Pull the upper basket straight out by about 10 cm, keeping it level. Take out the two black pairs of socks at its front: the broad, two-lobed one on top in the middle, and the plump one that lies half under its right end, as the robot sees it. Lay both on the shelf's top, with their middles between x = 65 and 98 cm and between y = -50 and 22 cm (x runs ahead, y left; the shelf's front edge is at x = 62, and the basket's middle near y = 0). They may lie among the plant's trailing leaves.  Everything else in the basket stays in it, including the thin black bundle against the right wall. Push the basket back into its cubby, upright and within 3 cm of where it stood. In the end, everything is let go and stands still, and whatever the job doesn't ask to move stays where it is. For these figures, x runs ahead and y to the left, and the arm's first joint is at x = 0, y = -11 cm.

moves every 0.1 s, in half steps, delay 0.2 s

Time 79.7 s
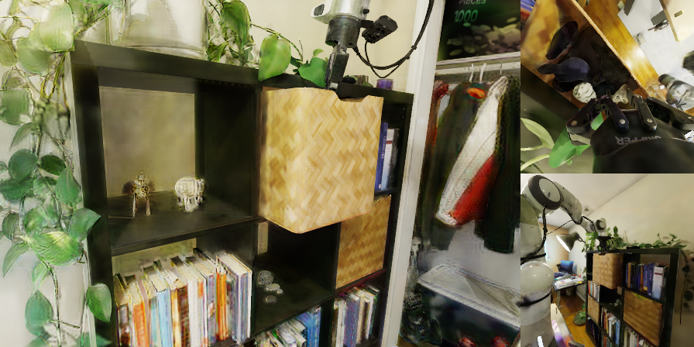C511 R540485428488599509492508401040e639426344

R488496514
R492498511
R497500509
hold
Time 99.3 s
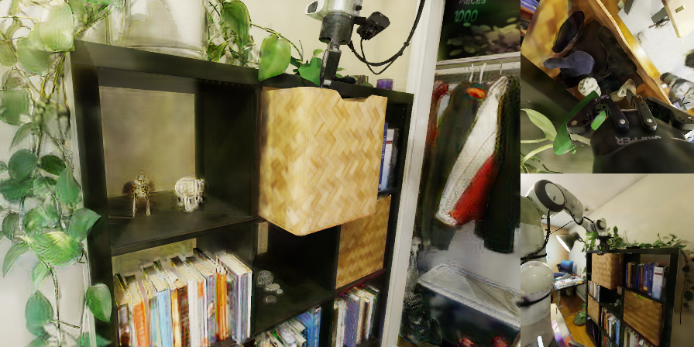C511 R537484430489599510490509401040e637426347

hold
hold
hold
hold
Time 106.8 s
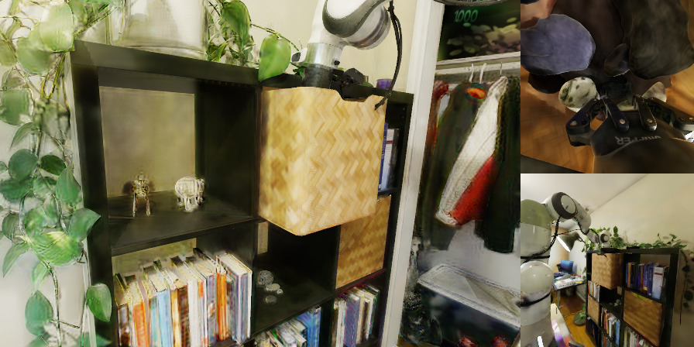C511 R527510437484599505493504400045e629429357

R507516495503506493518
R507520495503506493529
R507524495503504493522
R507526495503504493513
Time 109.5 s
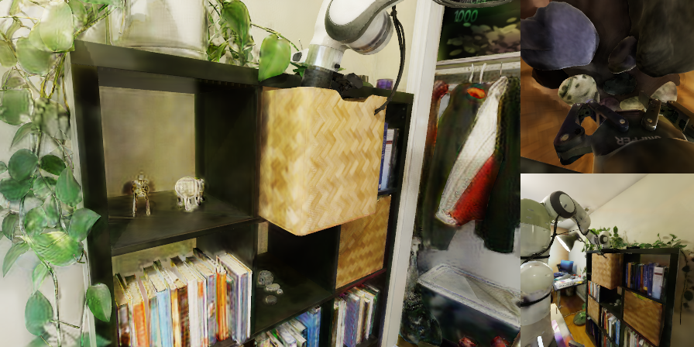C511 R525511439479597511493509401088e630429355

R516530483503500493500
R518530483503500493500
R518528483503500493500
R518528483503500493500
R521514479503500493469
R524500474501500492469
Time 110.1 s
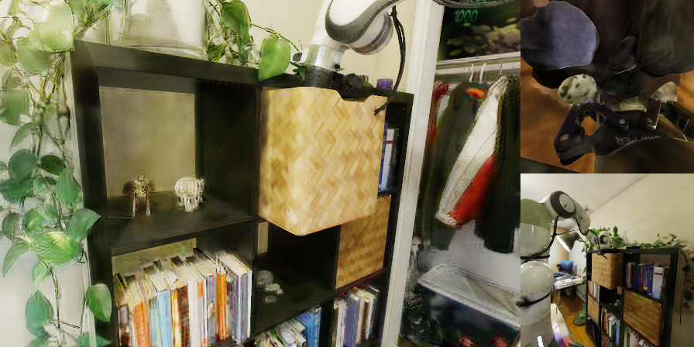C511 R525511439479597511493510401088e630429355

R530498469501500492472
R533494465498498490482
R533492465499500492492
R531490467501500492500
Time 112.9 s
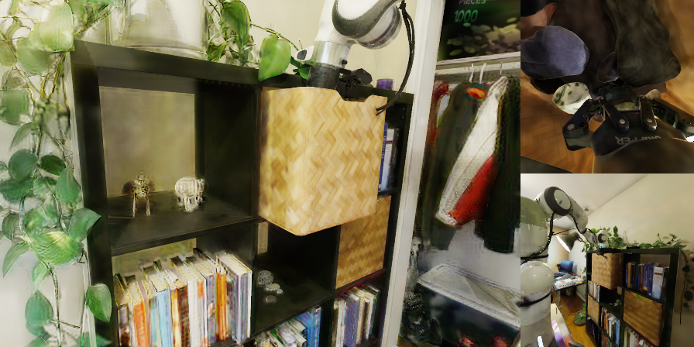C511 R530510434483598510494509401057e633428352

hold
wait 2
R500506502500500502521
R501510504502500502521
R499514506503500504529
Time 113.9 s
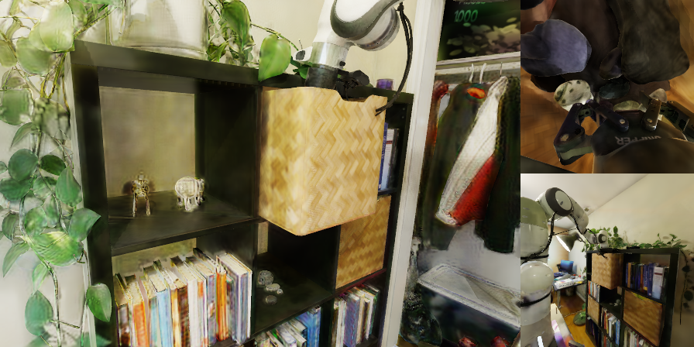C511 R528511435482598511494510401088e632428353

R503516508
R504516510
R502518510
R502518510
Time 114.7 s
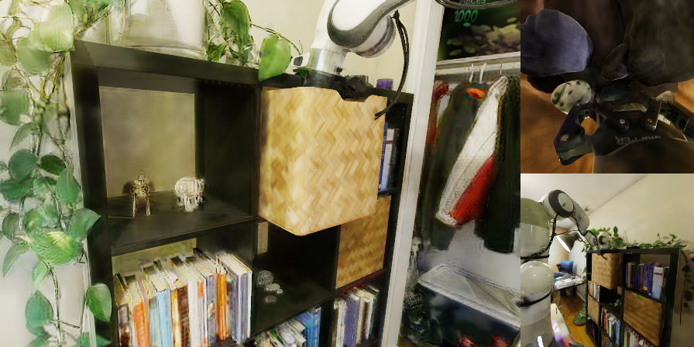C511 R527513437482598512494511401088e630428354

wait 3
R500506502
R501510504
R499516504
R499520506
R499526506
R499530508
R499534508
R499538508
R499542508
R500500500
hold
hold
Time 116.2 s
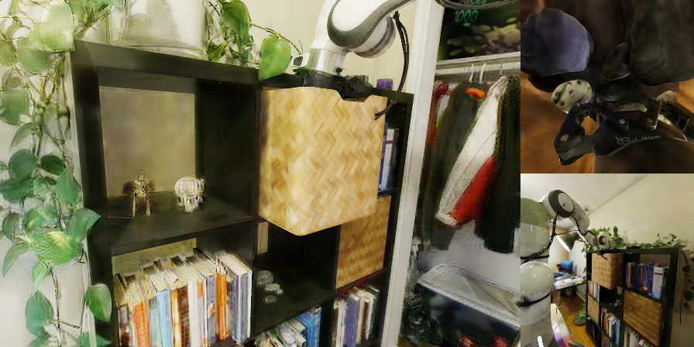C511 R527513437481597512493511401088e630428354

hold
R505494495
R511490490
R518480483493506497500
R524474474491512495500
R531462467489516496460
R537454462489518496460
R539440462491512495460
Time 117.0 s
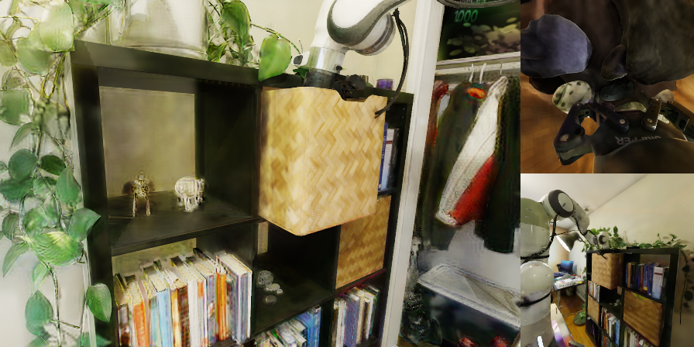C511 R528512437483598511491509401087e631428354

R539430464495508495465
R541414465497492492475
R545404465500480490485
R553400462500466488495
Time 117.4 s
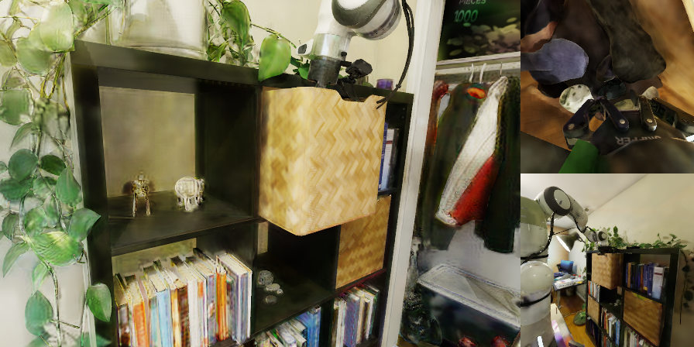C511 R531505433486599509486507401049e633427351

R559400461500456486500
R564416458498448486500
R569432459498444484500
R571456459496442484500
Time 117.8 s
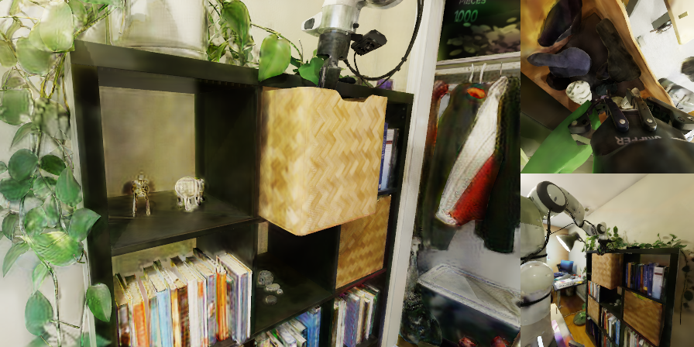C511 R537491428491599507501507400039e636427347

R573472458494442487500
R565486460494442489500
R561494460493442491500
R549510464493442495500
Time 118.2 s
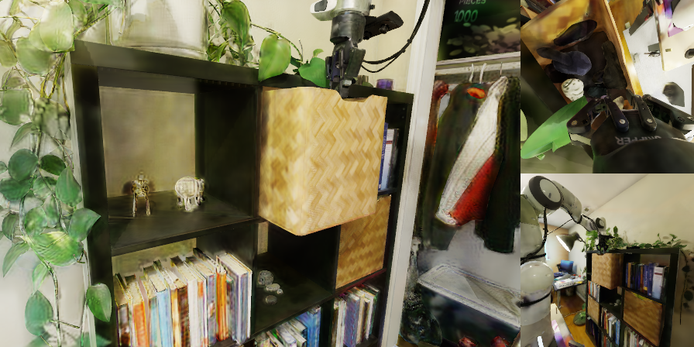C511 R546484424497600504528505404039e639426344

R542524467493440497500
R530536471496456499500
R522538474496472499500
R517536479498486502500
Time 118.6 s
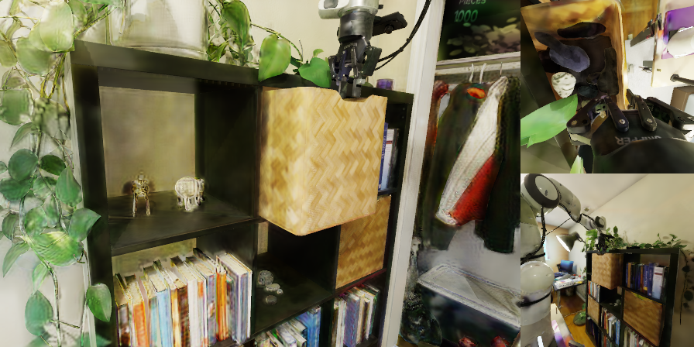C511 R551485421500600501552501415039e641426343

R512530484501490504500
R510520486501494504500
R510518486501494504500
R510518488501494506500
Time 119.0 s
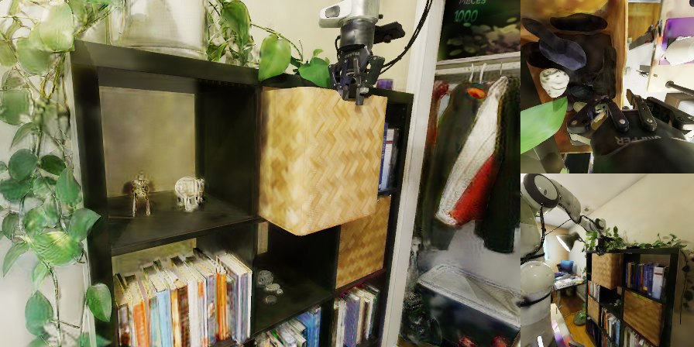C511 R552490420502600499558498419039e641426342

R510520488501494506500
R510520488501496506500
R510514488501496506500
R508510489501496506500
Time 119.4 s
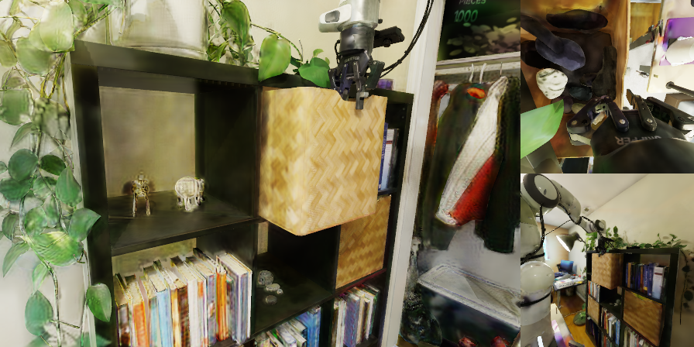C511 R552492420503600499558498419039e641426342

R508504489501496506500
R508502487501496506500
R508502487501496506500
R508502487501496506500
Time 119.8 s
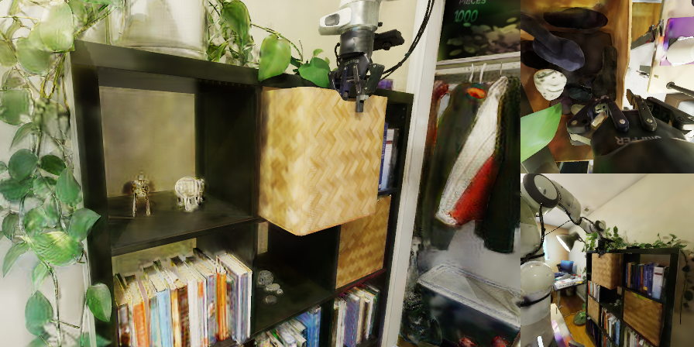C511 R552493420503600499558498419039e642426342

R508502487501496506500
R506502489
R503502491
R499502494
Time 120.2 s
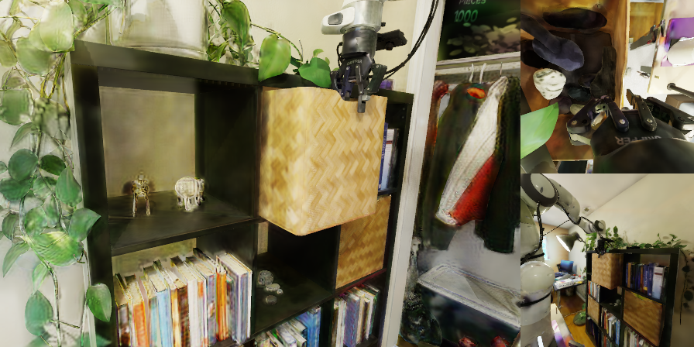C511 R553493419501600500560500420039e643426341

R496502499
R494500501
R494500503
R495500505
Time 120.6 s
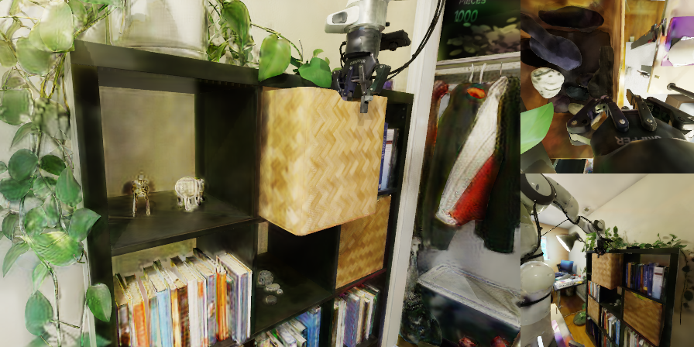C511 R554493418500600500560500420039e645426339

R497500505
R497500505
R497500505
R497500505
R497500505
R496498503
R496498503
R496496503
R498496502
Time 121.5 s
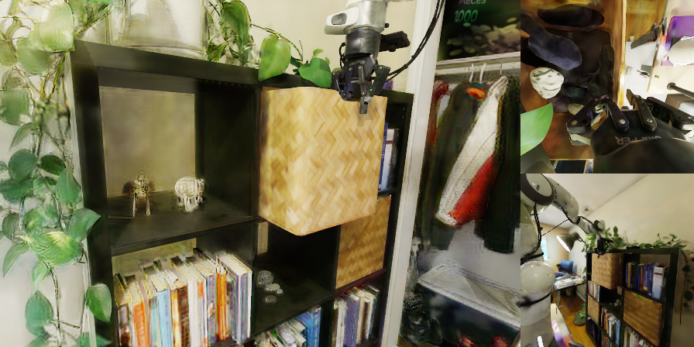C511 R554494418500600500560500420039e645426339

hold
hold
hold
hold
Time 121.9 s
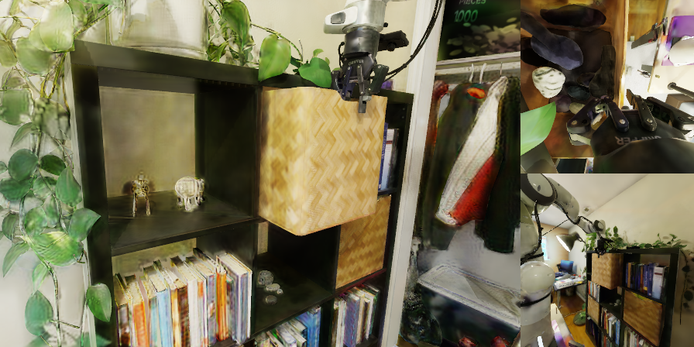C511 R553493419499600500560500420039e644426340

hold
R502500498500500498460
R502500498500500498460
R502500498500500498463
R502500498500500498473
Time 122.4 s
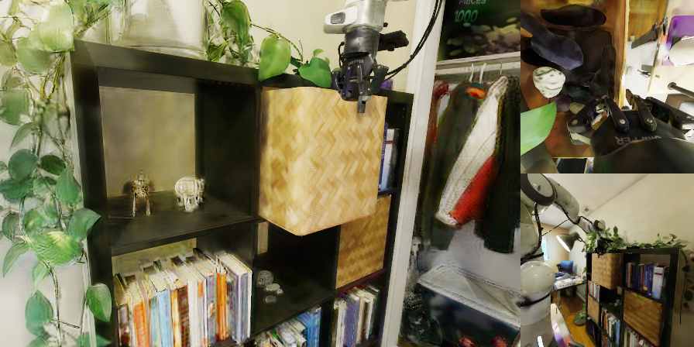C511 R553493419499600500560500420031e644426340

R502500498500500498484
R502500498500500498494
R502500498500500498494
R502500498500500498494
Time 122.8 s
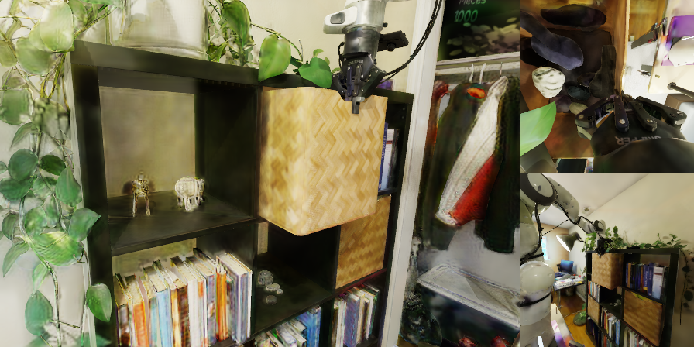C511 R553493419500600500560500420006e644426340

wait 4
R502494498
R502488498
R504482497
R503476495
R505472493
R509470491
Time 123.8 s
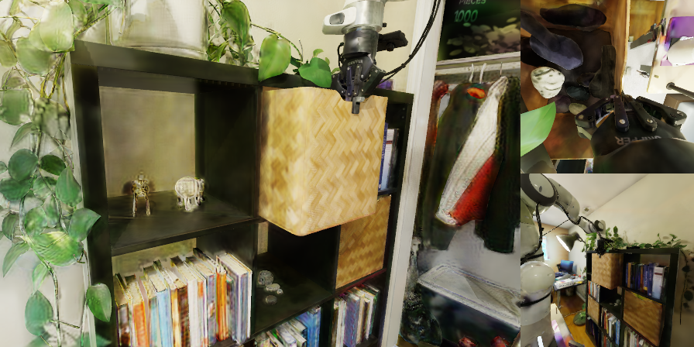C511 R553493419500600499560499420006e644426341

R509470491
R507470493
R507470493
R505470495
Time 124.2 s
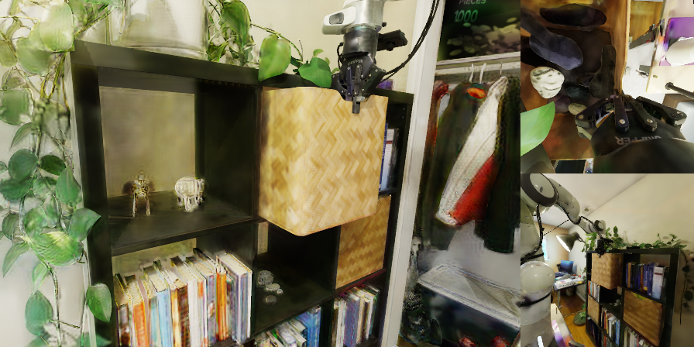C511 R553493418501600498560498420006e643426341

R505470495
R505470495
R506470497
R504470497505502503494
R504470499505502503494
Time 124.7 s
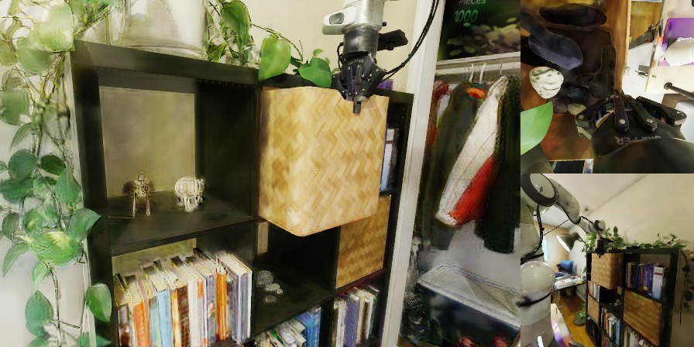C511 R554493418502600498560497420006e643426341

R502474500505502505494
R500478502505502503494
R500486502
R499492504
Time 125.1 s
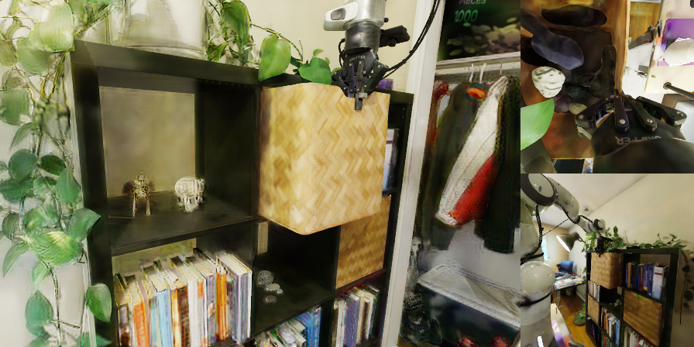C511 R554491417501600498560498420006e644426340

R497498505
R497500507
R497500507
R502504500
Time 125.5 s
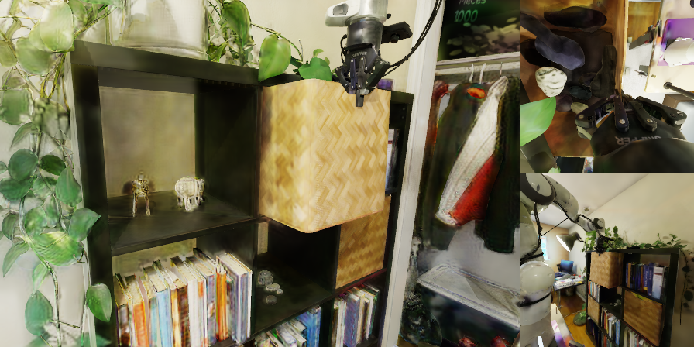C511 R555490417501600499560499420006e645426339

R505508493
R510514488
R513520482
R517526477
R518530475
R520532473
R520530473
R516528475
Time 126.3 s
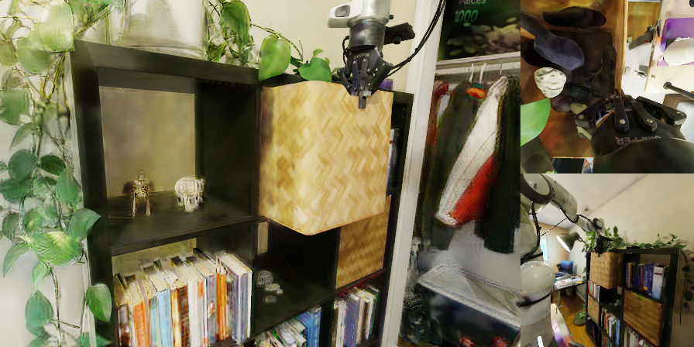C511 R556491415501600499560499420006e646426338

R516526475
R514526476
R513524478
R511522478
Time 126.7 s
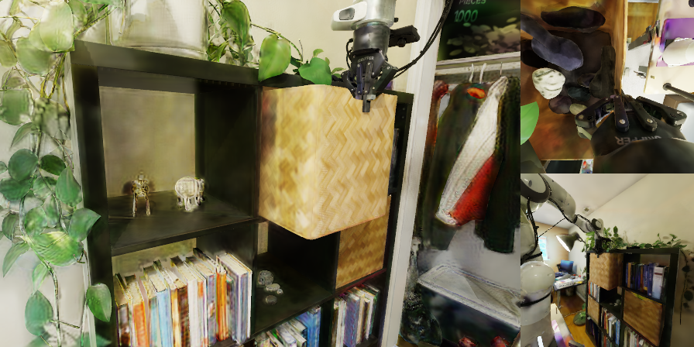C511 R558493413502600500560499420006e648426335

R509522478
R507522481
R505522483
R504522485
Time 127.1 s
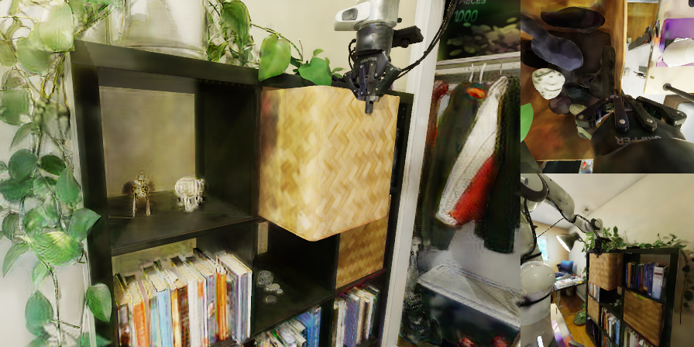C511 R559493412501600500560499420006e649426334

R504522485
R502520486
R502520488
R500518490
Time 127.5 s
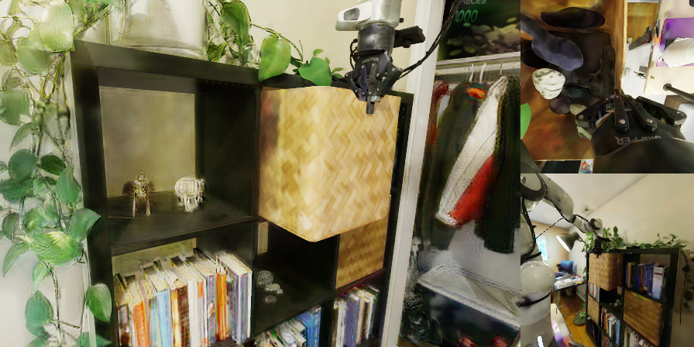C511 R559494412501600501560500420006e650426333

R499514492
R495512497
R494510499
R492508501
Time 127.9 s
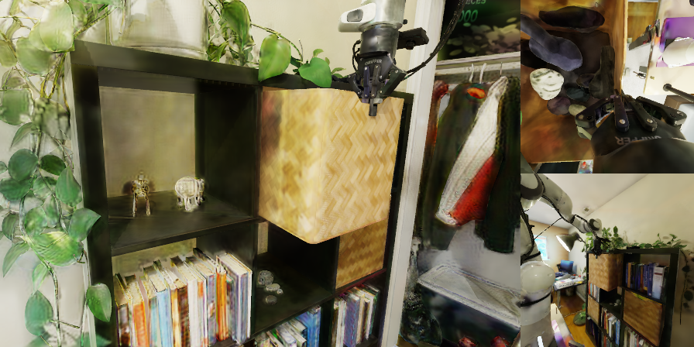C511 R560495410501600501560500420006e651426332

R492508501
R492508503
R492508503
R492508503
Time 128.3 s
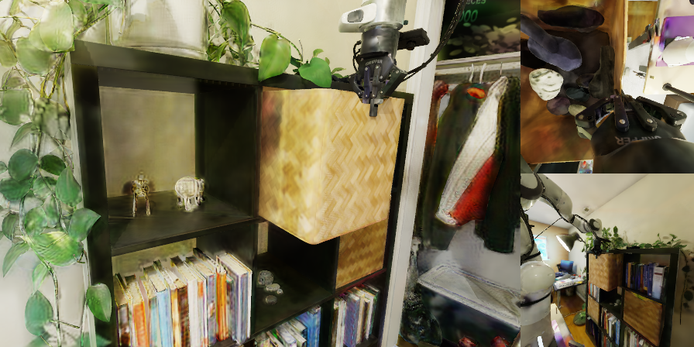C511 R560495410500600501559500419006e651426332

R494504501
R496502499
R496502499498498500534
R496502499498498500534
R498502500500498500533
R503500508502498498522
R506500513502500498513
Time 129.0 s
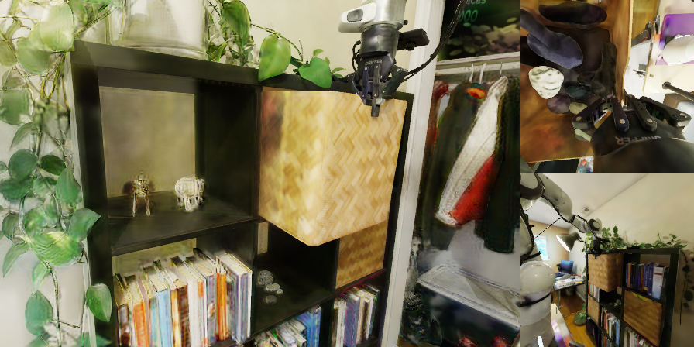C511 R559495409499600499560500420022e652426332

R508500513
R508500513
R506500511
R505502509
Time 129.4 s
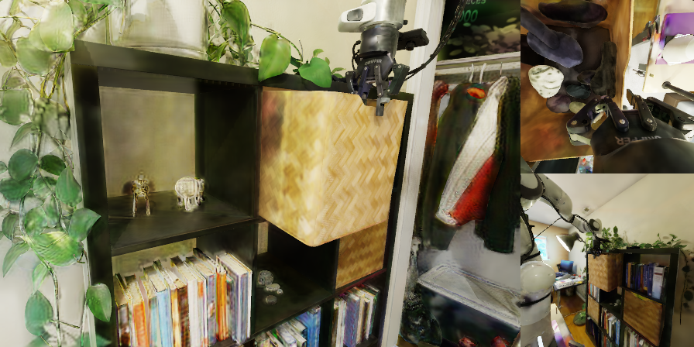C511 R559495409499600499560500420040e652426332

R503502508
R503500508
R501500506
R501500504
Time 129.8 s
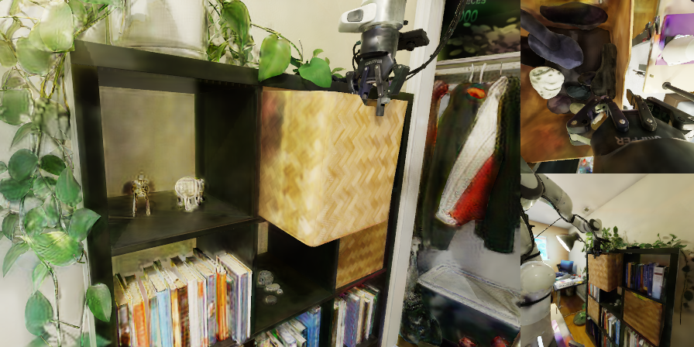C511 R560495409500600499559500420040e652426332

hold
hold
hold
hold
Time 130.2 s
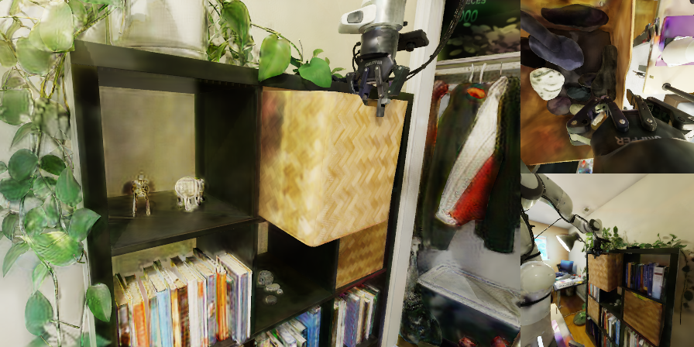C511 R560495410500600500560500420040e651426332

hold
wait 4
R500472500500508500500
R500444500500516500500
R494438503500530500500
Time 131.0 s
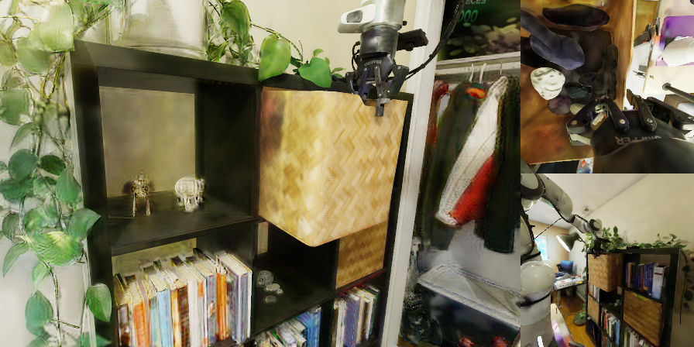C511 R560495410500600500560500420040e651426332

R489442506500540500500
R481464509498550500500
R474484514498554500500
R470496517496558501500
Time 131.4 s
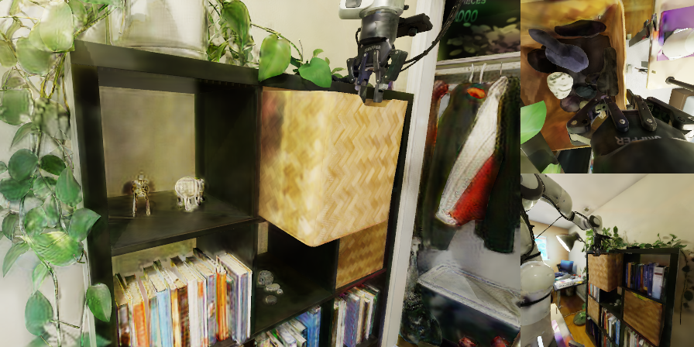C511 R559487412498600502549503413040e650426332

R467502519496560501500
R465500520496560503500
R463500522499560504500
R461498522501560504500
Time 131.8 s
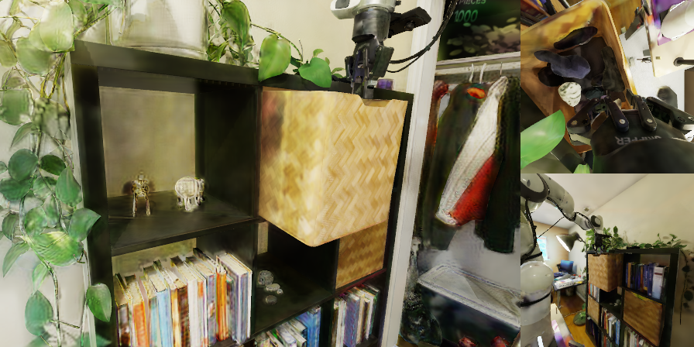C511 R555486415499600502524503403040e647426335

R461500522501560506500
R461502522501560506500
R463504522501560504500
R465508522501562504500
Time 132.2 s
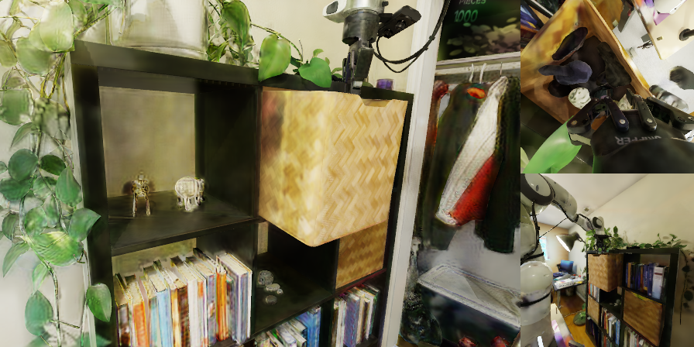C511 R550486418497600503495503400040e643426338

R465512522501562504500
R465518522501560504500
R467522521501560504500
R469526521501560504500
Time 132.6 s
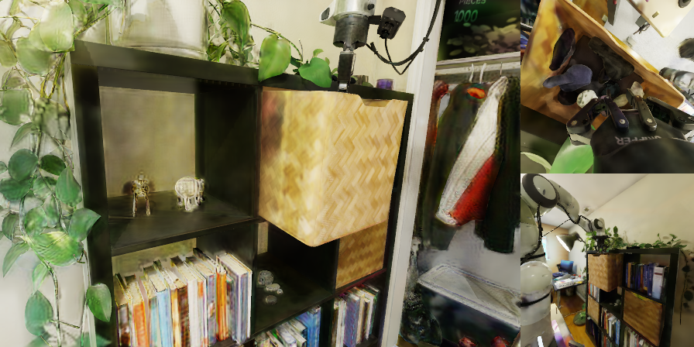C511 R546487421496600504467503406040e640426341

R469530519501560504500
R471532519501560506500
R470532517501560506500
R474532514501558504500
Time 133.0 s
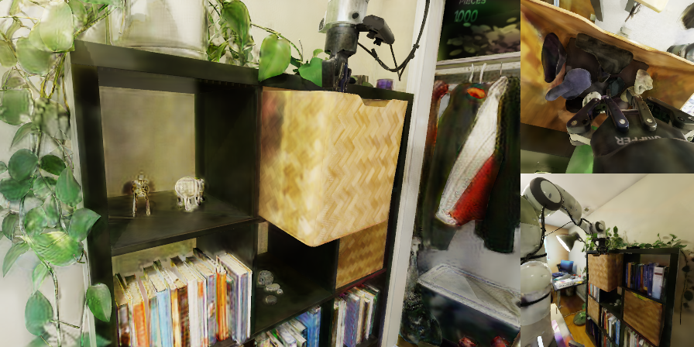C511 R541492425495600505441502419040e637426344

R477530512501552504500
R481526509501544504500
R486518504500530502500
R490514504500526502500
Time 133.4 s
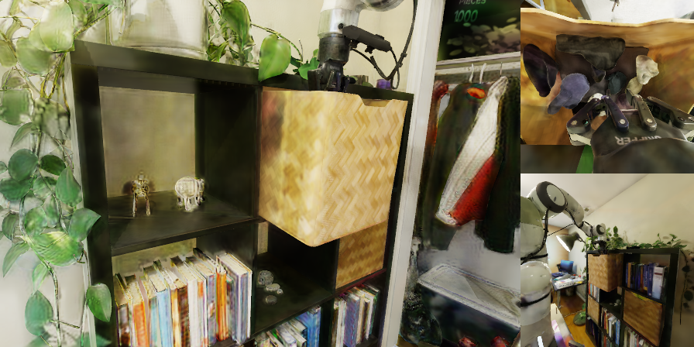C511 R537496427494600506422500437040e635427347

R490514504500526502500
R490514504500526502500
R488516504500528502500
R488516502500526502500
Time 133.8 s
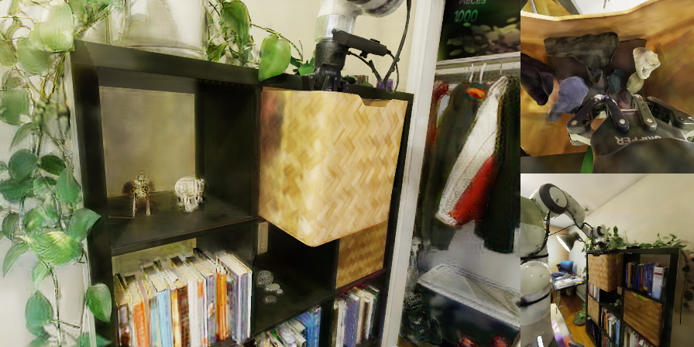C511 R536498429494600507415498448040e634427348

R492512499502520500500
R496508499502512500500
R497504496502508500500
R497502496
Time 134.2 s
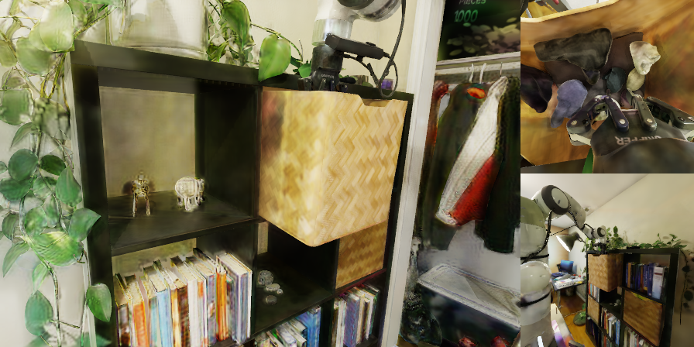C511 R534500429494600507410497456040e633427349

R499502496
R499502496
R499502496
R499502496
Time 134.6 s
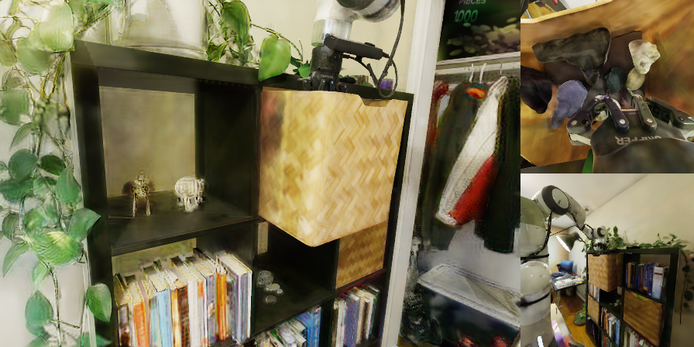C511 R534500430494600508409498458040e633427349

R501502496
R502502498
R502502498
R502502498
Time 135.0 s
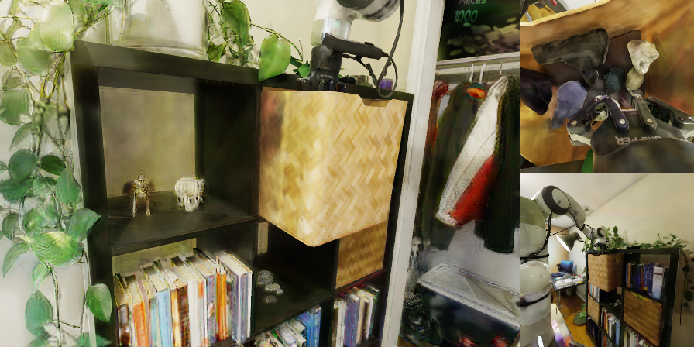C511 R534500429494599508409498459040e633427349

R502502498
R502502498
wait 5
R506512499505492495500
R510526502511486490500
R512540502514480488500
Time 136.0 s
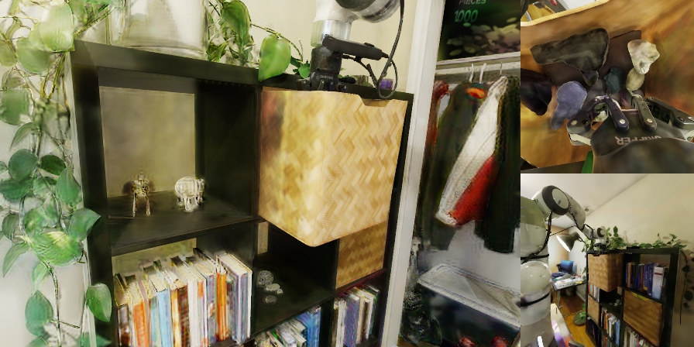C511 R534501429494599508409498459040e633427349

R512546502514476486500
R509544503509480491500
R507538503505486493500
R503528506502492498500
